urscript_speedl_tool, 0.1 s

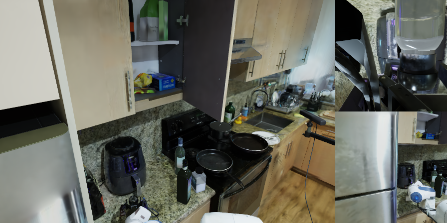R -187 865 818, -18 22 96, -98 1 -19, 71. Camera 1019, 0 38 93, 100 0 0

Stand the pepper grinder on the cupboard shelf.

speedl(in_tool([0.012, -0.002, 0.028, 0.00, 0.00, 0.00]), a=5)
rq_move(50)
